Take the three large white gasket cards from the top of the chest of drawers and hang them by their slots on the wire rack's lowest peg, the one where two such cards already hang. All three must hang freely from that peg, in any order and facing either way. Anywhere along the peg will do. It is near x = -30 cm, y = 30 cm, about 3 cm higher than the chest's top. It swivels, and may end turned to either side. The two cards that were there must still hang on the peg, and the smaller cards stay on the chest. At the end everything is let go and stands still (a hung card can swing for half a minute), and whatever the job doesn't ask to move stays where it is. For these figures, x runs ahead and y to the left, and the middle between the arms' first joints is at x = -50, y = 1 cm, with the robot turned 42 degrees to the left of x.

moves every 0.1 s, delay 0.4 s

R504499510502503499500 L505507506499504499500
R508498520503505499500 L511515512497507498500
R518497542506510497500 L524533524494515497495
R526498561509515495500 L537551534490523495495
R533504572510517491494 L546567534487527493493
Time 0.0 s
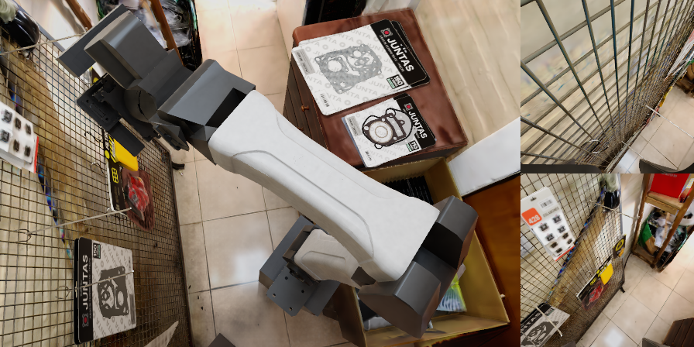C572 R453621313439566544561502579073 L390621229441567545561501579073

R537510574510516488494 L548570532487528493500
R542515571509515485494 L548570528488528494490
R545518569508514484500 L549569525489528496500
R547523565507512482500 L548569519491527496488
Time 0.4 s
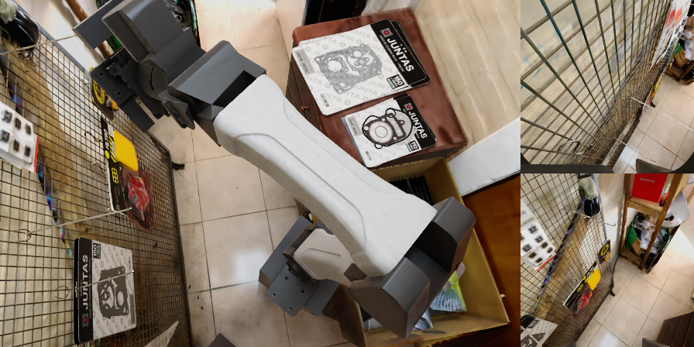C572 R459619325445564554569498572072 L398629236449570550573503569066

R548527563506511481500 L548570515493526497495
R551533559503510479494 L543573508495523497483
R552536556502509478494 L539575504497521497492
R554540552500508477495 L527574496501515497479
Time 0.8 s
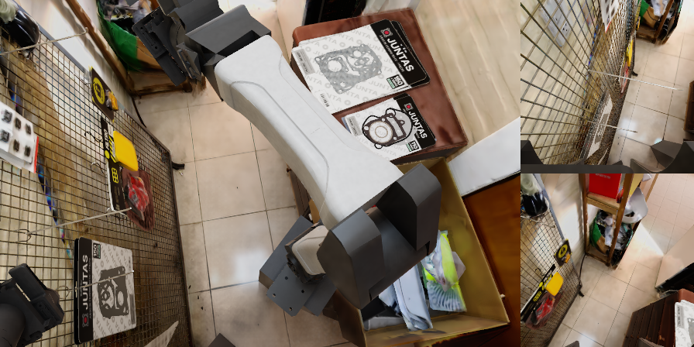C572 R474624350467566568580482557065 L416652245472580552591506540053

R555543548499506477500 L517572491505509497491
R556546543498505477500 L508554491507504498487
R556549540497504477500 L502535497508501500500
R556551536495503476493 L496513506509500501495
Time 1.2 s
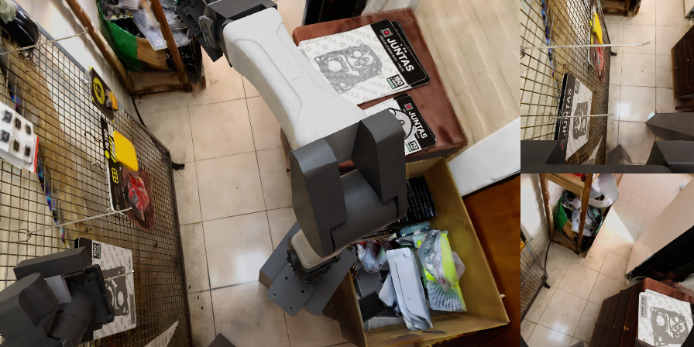C572 R490636367488570570581466548058 L429677244487586550598503520028

R556552533494502476493 L495503510508500502500
R557553529493501476495 L498502505504500501500
R558554526493501476500 L502505498
R560554523493500476495 L504508493
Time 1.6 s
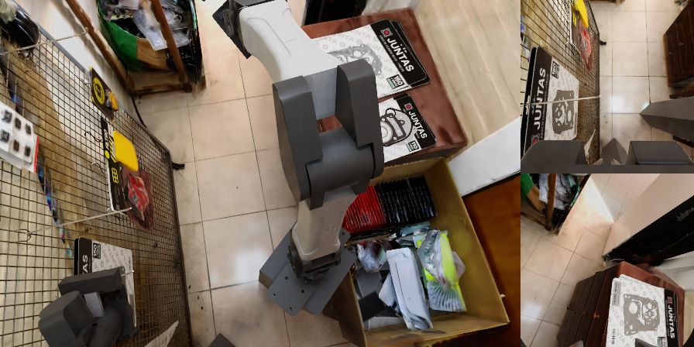C572 R505650377504574567576454546055 L432691239491586551599500517012

R561555521492500476500 L505508492498501498500
R561552518492500477494 L505508492498501498500
R560549517493500478500 L504506493498501498500
R549536513495499481500 L501503497
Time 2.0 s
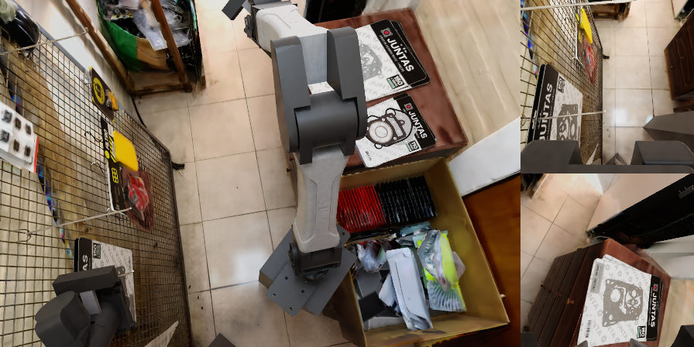C572 R522668385522577561565443549047 L430690243488581557598502518014

R538525510496499485500
R522511507498499490500
R511503506500499493500
R506503503500500496500
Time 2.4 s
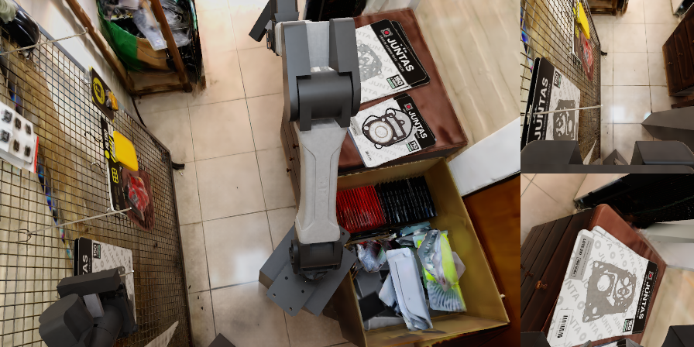C572 R542687391539576553552435555039 L431692241490582556599500517014

R505506499499500497500
R505507497498500497500
R504508496497500497500
R504509495497501498500
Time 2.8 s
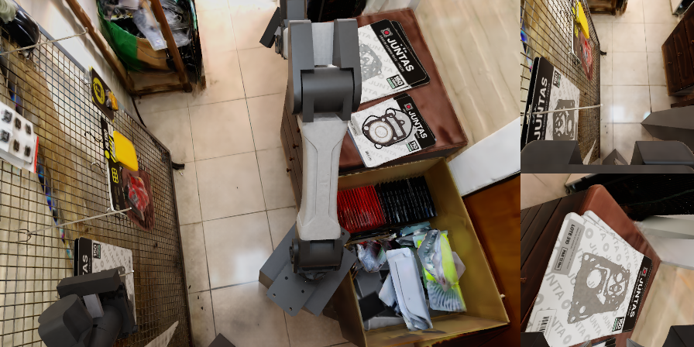C572 R546688393543573554547431555039 L431692241491582556599500517014

R503509495497501499500
R502506496
R502502498
hold
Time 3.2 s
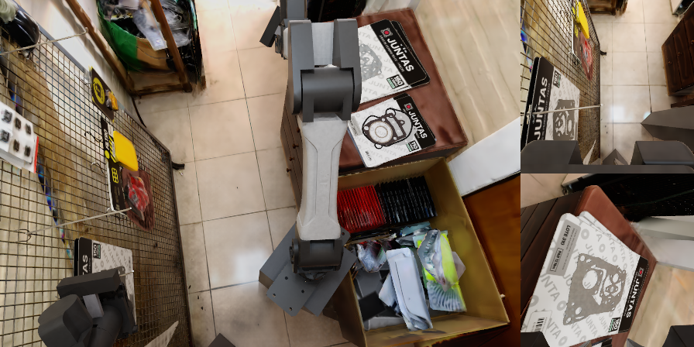C572 R547688393544572554546431555039 L431692241491582556599500517014

hold
hold
hold
hold
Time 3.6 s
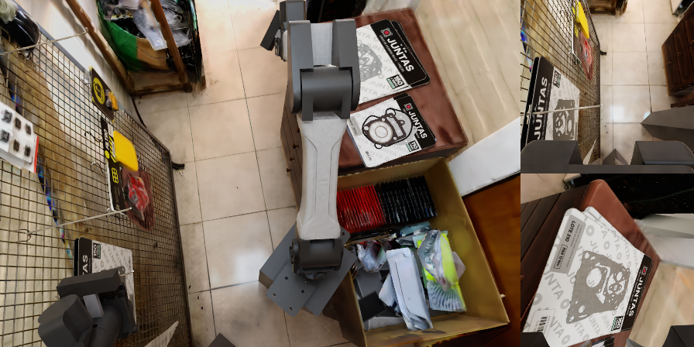C572 R547690393544572553546431556039 L431692241491582556599500517014

hold
hold
hold
R507507505
R514514509
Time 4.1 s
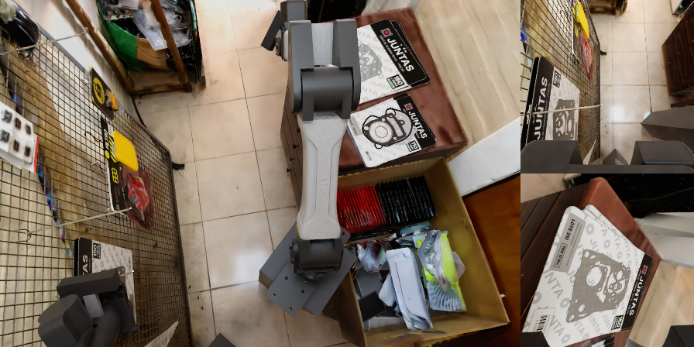C572 R547690392544573552546431556039 L431692241491582556599500517014

R531531518
R544547524
R545553526
R539550525501497501500
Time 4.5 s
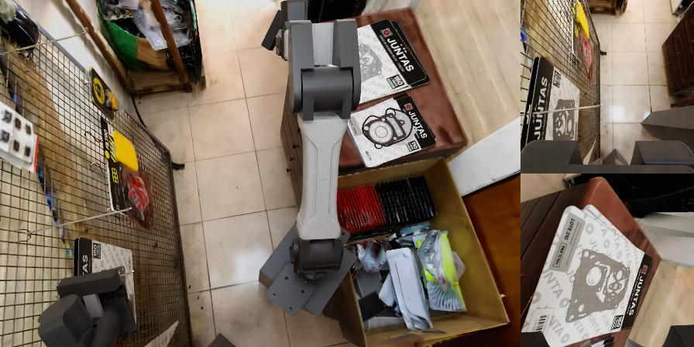C572 R549691393545572552546431556039 L431692241491582556599500517014

R519536520502495501500
R503523519504494501500
R493512515504494501500
R490508515505495501500
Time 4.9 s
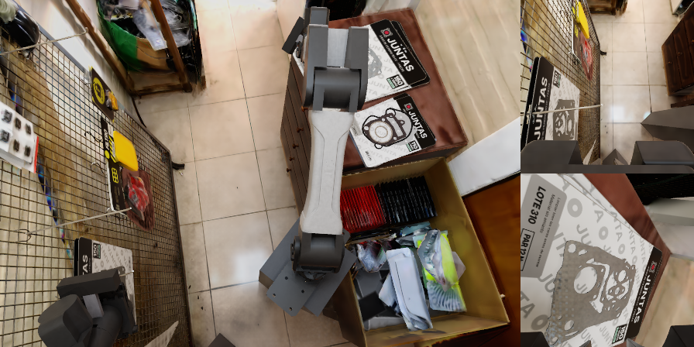C572 R566707398548574548548433556039 L431692241491582556599500517014

R489505508504496501500
R488504503503497502500
R478504497502497502500
R468505492501497502500
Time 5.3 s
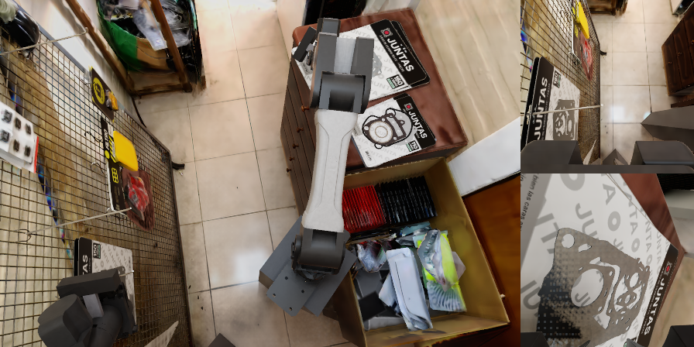C572 R569713400547574548547433557039 L431692241491582556599500517014

R459502492502497502500
R453499493502498503500
R456487500504498504500
R464474506506499504500
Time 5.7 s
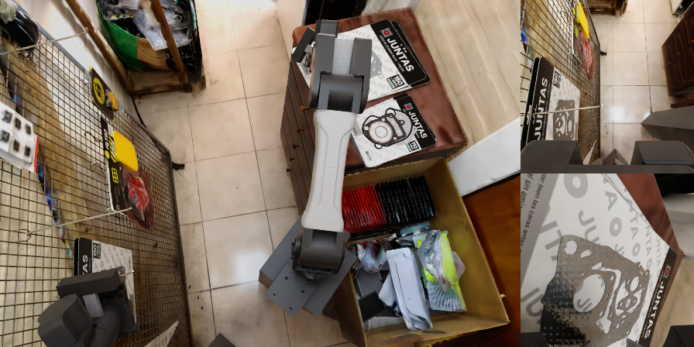C572 R567715399548572550545431556039 L431692241491582556599500517014

R466459518512497501500
R467443531517496497500
R454437541523493492500
R442437547527492488500
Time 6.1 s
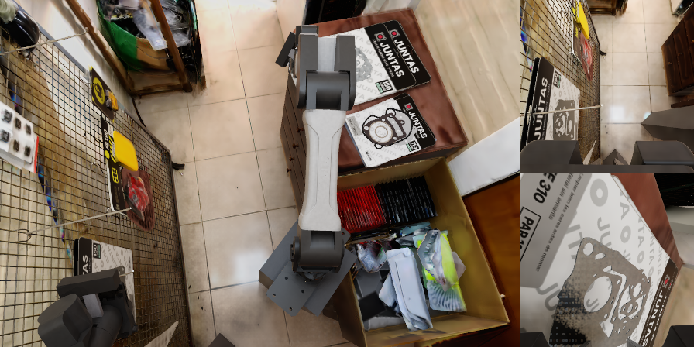C572 R555714399546572552544431557039 L431692241491582556599500517014

R426443544531490485508
R417449540533491485508
R419475520534494485508
R426501501531497485500
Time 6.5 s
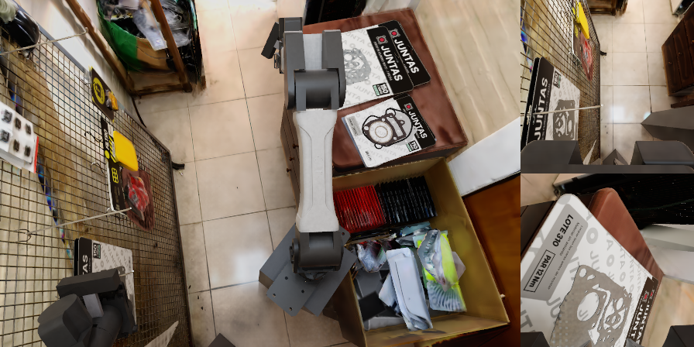C572 R544704406546562564536421550039 L431692241491582556599500517014

R449532476526501486508
R467547461522503487506
R491547454518505488507
R507541454516506490500
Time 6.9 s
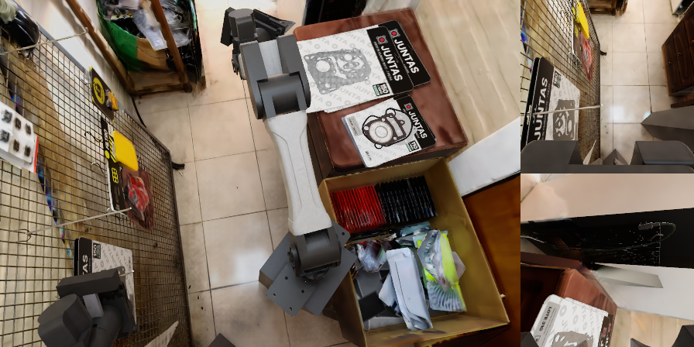C572 R514693418543530585518405524050 L431692241491582556599500517014

R512520465514505493500
R509505476513504496500
R502490489512502499500
R498484498511500502500
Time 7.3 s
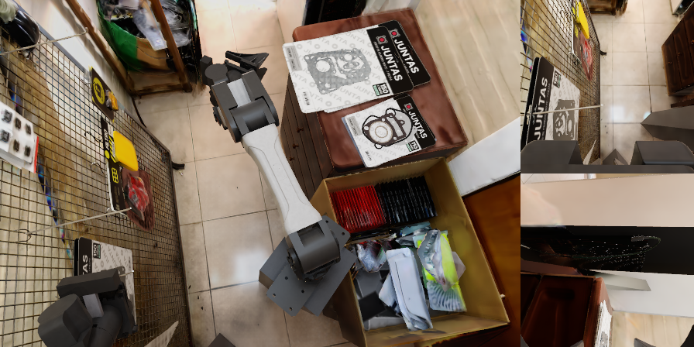C572 R506717403546514588502401514058 L431692241491582556599500517014

R496486500508500502500
R496491499505499501500
R495493499503499501500
R496495499
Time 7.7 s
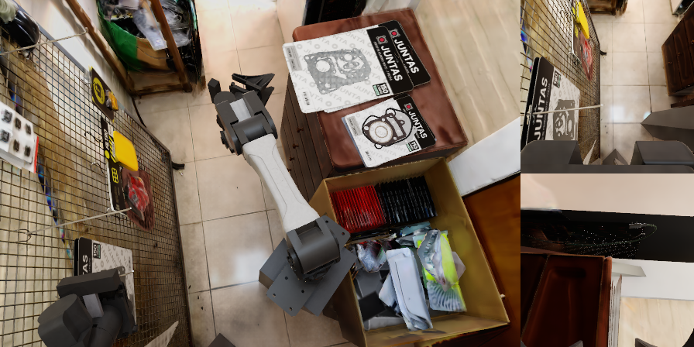C572 R510720398550505587498400507058 L431692241491582556599500517014

R497497499
R498497499
R498498499
R498499499
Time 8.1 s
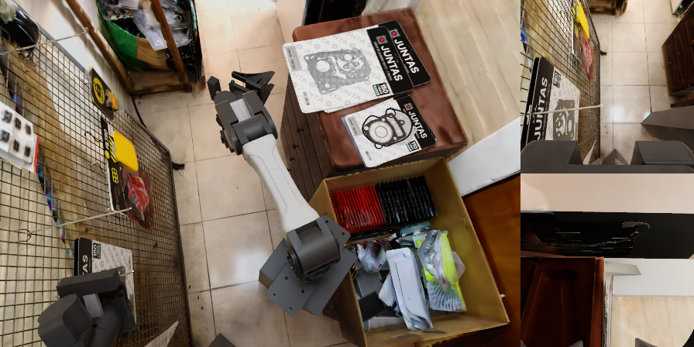C572 R510718398550503587499400504058 L431692241491582556599500517014

R498498500
R499497501
R500497502
R500496502
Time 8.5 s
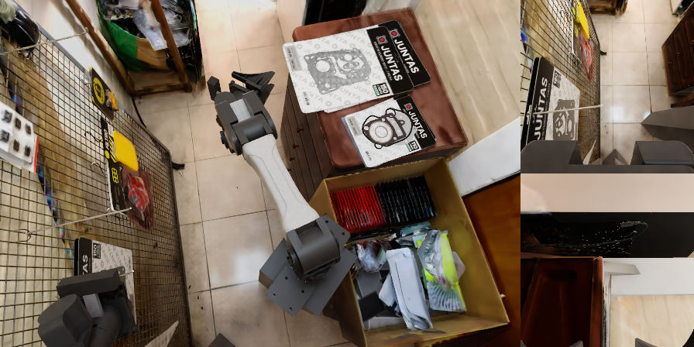C572 R510718397549502587499400503058 L431692241491582556599500517014

R500496503
R499496502
R508496505501501500500
R516496507501502500500
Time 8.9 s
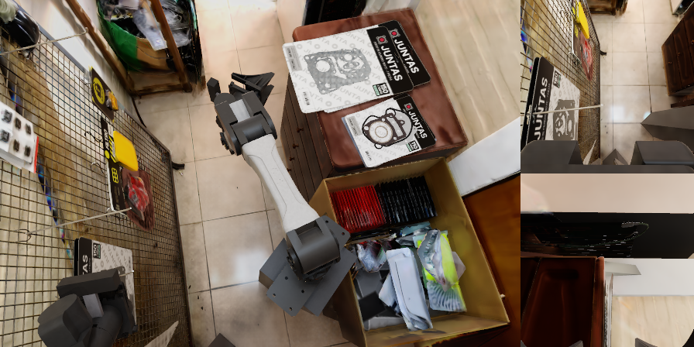C572 R509719397549503587499400504058 L431692241491582556599500517014

R530495512501503500500
R545495516501505501500
R549494518501505501500
R545494518501505500500
R528494517
R514495515
R504499510
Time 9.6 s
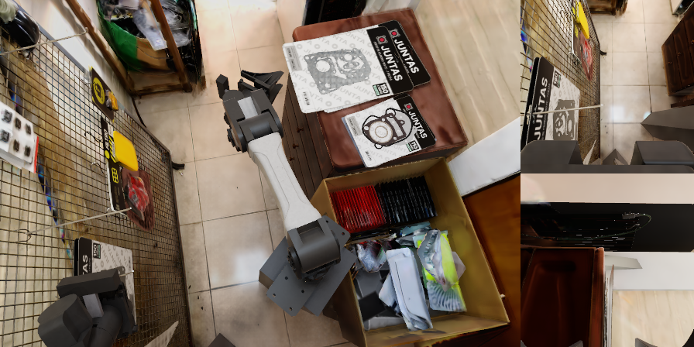C572 R519719398554503584499400504058 L431692241491582556599500517014

R499502507498497500500
R497502506
R497502505
R497501505
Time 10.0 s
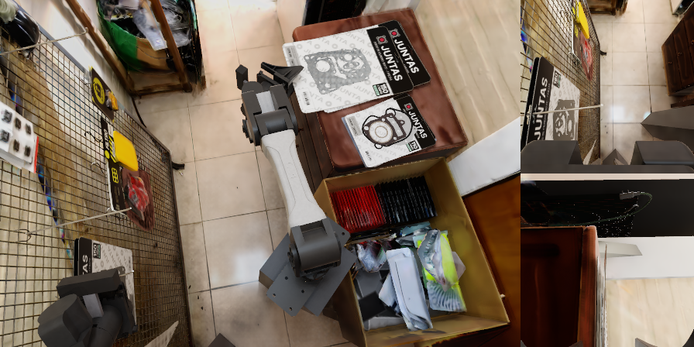C572 R531717402558501581500400501058 L431692241491582556599500517014

R498501505
R498500505
R498499504
R499498503
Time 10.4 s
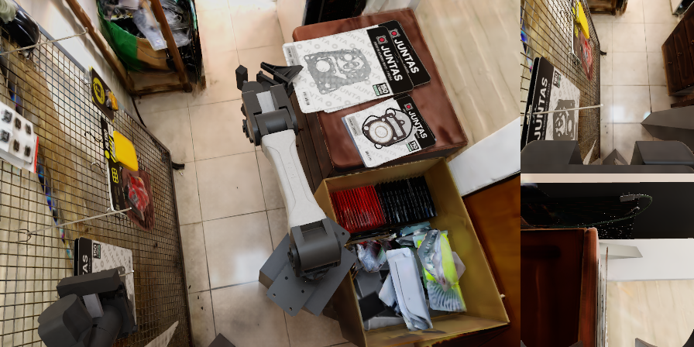C572 R530717402558502582500400502058 L431692241491582556599500517014

R499497503
R500497502
R500498501
hold
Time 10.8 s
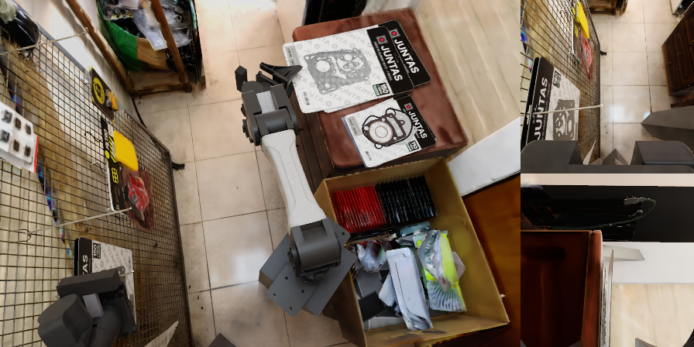C572 R530718403556503583499400504058 L431692241491582556599500517014

hold
hold
hold
R500500499500501500460
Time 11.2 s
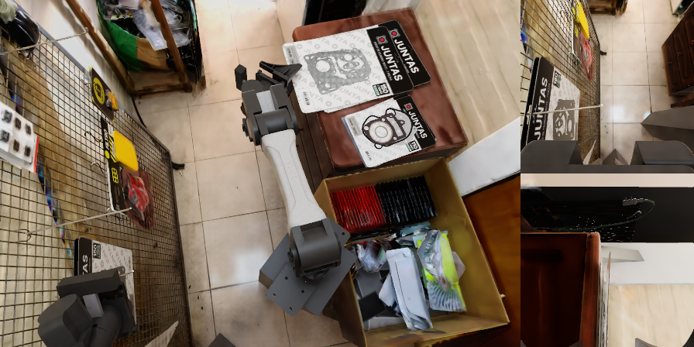C572 R530717403556503583499400503058 L431692241491582556599500517014

R500500499500501500460
R500500499500501500460
R501500500500500500476
hold
hold
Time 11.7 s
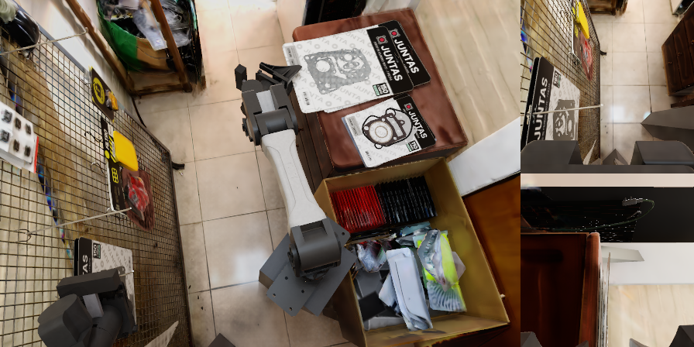C572 R530717403556503583500400503034 L431692241491582556599500517014

hold
hold
hold
hold
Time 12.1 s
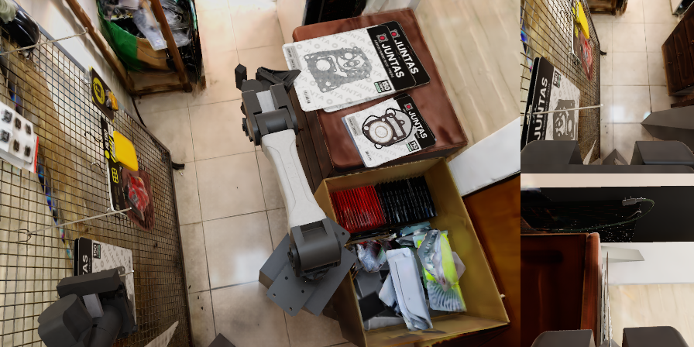C572 R530718403556503583501400503002 L431692241491582556599500517014

R500493499
R500487499
R498471502499501501498
R495456507500502504498
R490441509499504512498
R486433509499508519498
R480429503499509524498
